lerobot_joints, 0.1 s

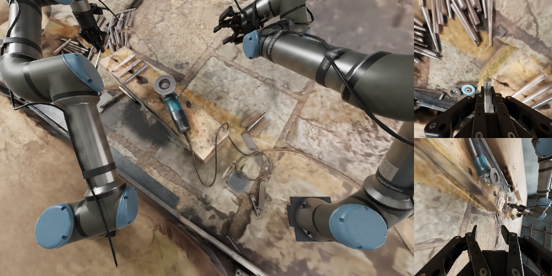R joints -65 -125 -82 -28 127 -133, 703 -57 342, 12 76 -64, 10 64 77, 60. L joints -74 -157 -21 -108 97 21, 801 551 181, -28 2 -96, -10 -100 0, 17. Camera 76 -5 873, 33 0 -94, 0 -100 0
{"right_j1.pos": -64.6, "right_j2.pos": -125.2, "right_j3.pos": -82.1, "right_j4.pos": -28.4, "right_j5.pos": 127.3, "right_j6.pos": -133.0, "right_grip.pos": 69, "left_j1.pos": -73.7, "left_j2.pos": -157.0, "left_j3.pos": -21.3, "left_j4.pos": -108.4, "left_j5.pos": 97.1, "left_j6.pos": 20.6, "left_grip.pos": 20}

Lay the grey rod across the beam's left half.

{"right_j1.pos": -64.6, "right_j2.pos": -125.2, "right_j3.pos": -82.1, "right_j4.pos": -28.4, "right_j5.pos": 127.3, "right_j6.pos": -133.0, "right_grip.pos": 69, "left_j1.pos": -79.1, "left_j2.pos": -155.3, "left_j3.pos": -24.8, "left_j4.pos": -104.0, "left_j5.pos": 101.6, "left_j6.pos": 35.3, "left_grip.pos": 0}
